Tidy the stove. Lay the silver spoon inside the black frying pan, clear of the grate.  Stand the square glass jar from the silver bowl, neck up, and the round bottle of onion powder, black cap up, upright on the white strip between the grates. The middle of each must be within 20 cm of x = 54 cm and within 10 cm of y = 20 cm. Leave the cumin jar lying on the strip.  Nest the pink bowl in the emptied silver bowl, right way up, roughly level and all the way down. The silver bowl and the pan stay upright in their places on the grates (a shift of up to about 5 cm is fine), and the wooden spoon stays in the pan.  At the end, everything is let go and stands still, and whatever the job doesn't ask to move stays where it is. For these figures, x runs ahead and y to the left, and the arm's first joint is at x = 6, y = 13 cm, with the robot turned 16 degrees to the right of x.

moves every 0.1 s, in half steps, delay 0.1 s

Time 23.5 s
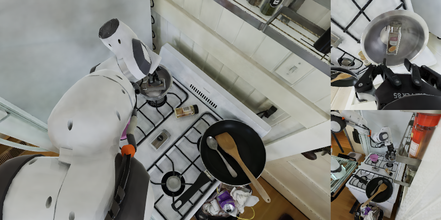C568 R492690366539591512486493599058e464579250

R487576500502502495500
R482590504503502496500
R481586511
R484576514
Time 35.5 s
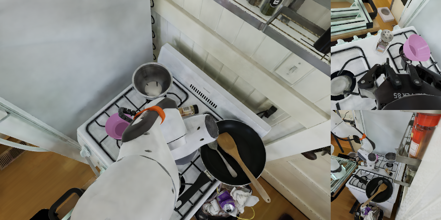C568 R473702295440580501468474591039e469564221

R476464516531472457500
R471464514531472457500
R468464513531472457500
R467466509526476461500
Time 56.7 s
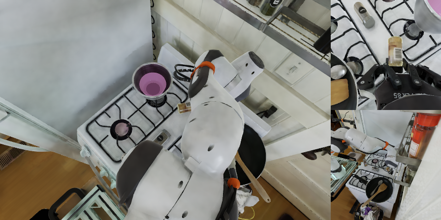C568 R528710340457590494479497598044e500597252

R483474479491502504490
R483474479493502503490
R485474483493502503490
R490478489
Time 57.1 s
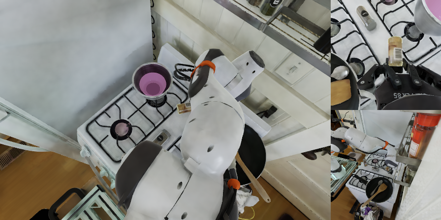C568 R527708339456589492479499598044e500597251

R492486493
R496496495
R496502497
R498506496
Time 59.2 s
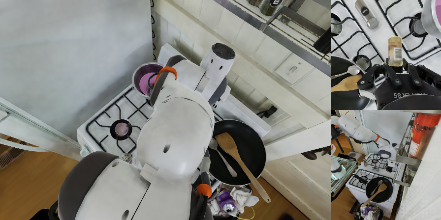C568 R524703335490599493481505598044e484580245

R488486461503496445490
R488486466505494445490
R486486471506494446490
R485486474508492447490
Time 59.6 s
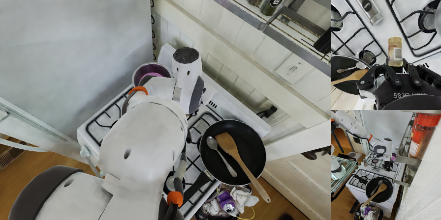C568 R523701331518598494482510598044e475574240

R484484476508492447490
R483484479511492448490
R483484484511492448490
R482484486514490449490
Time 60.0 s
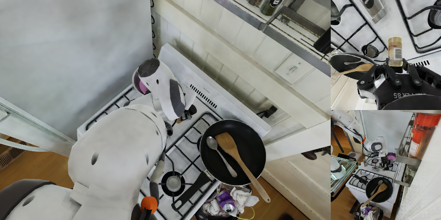C568 R521699328545589498483511598044e468571237

R481484489514490449490
R481484487516492448490
R482482486515494447490
R482484491517494448490
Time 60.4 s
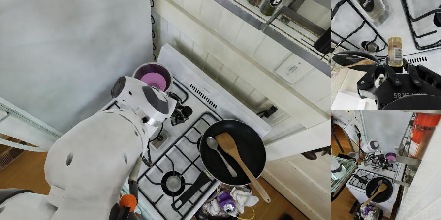C568 R518698326565576506482508598044e463569236

R481486493519494447490
R486494498519494451490
R488506503519494456490
R496518511515494466490
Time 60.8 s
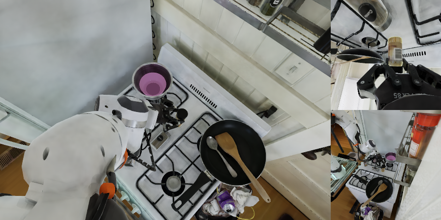C568 R514697323581558513482503598044e459570237

R501524515510496475490
R505524520505496482490
R506520522503496488490
R506516526501494488490
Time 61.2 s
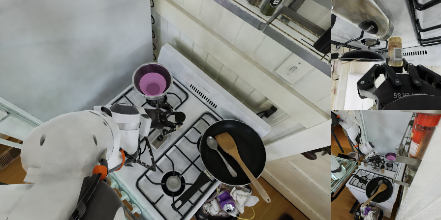C568 R513701321585550515483499599044e456572241

R505514529502494490490
R503514530500494491490
R502516528500494491490
R502512528500494491490
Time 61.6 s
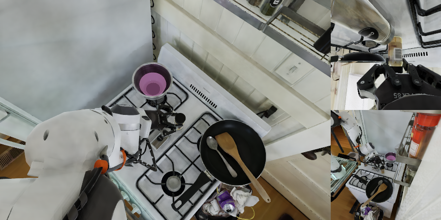C568 R514703321586549516483498599044e456573243

R502508528500494491490
R501504530500494491490
R501502530500494491490
R500502529498494492490
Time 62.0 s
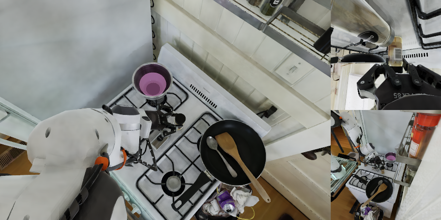C568 R514704321586549516483498599044e455574244

R500504524498494492490
R501504515500496496490
R503504507
hold
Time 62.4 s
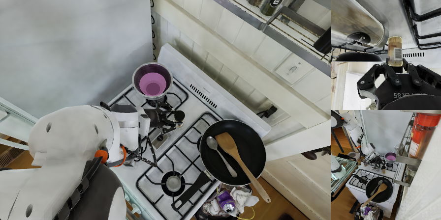C568 R514704325587545518480499598044e455575246

hold
R503502496
R500502496
R500502496
R498502496
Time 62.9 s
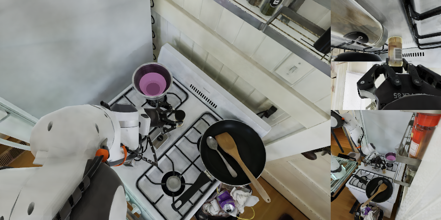C568 R514704325587545518480499598044e455576246

R498502496
R498502496
R498502496
R498502496
R498500496498500501524
R498500496498500501524
R498500496498500501524
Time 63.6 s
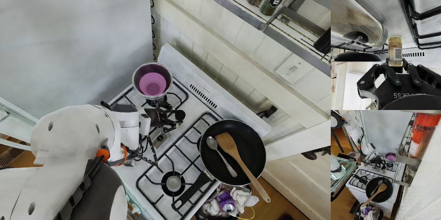C568 R514704325587545518480499598048e455576246

R498500496498500501516
R490484498498500501507
R483468497
R473436499
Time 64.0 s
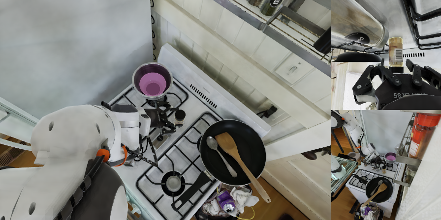C568 R514705325587545518480499598068e455575246

R467406500
R467370491
R472344482
R478338473
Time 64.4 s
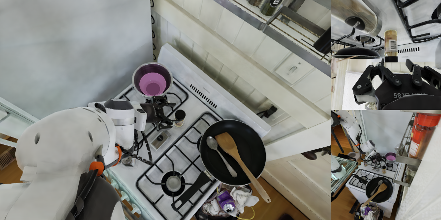C568 R510695327586547519480498598067e456571239

R486342465
R490388465
R491434467
R493472472495502498500
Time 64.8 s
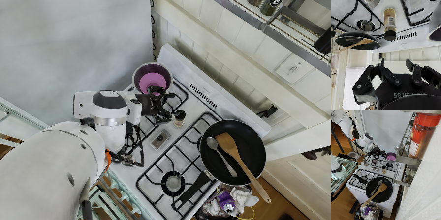C568 R508674326586546520479497598067e457564225

R493492477494504496500
R494496483494504496500
R496494486496504495500
R494492492
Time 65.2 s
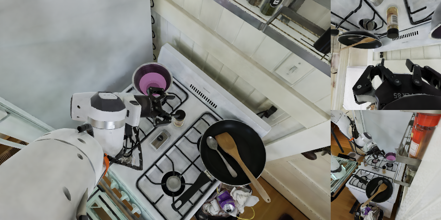C568 R508673324587546519480498598067e457563222

R496494495
R499496498
R502496499
R504498500
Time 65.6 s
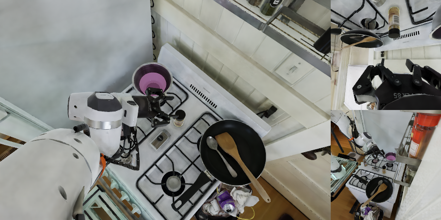C568 R507672323587545518480499598067e457563222

R503498501
R503498501
hold
hold
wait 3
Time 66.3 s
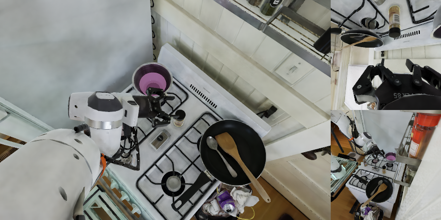C568 R508672323588545517481499598067e457563221

hold
hold
hold
hold
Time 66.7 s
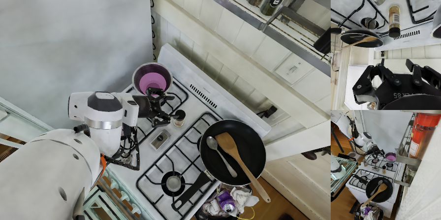C568 R508672323588545518481499598067e457563221

hold
hold
hold
hold
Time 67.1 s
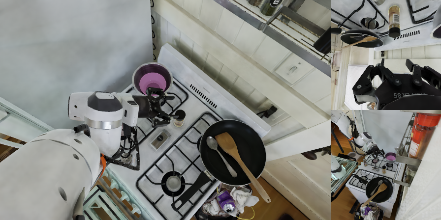C568 R508672323588545518481499598067e457563221

hold
hold
hold
hold
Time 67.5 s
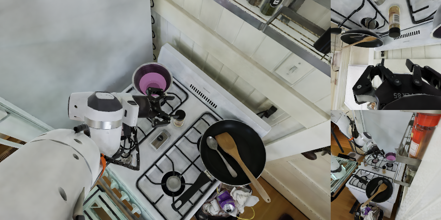C568 R508672323588545518481499598067e457563221

done
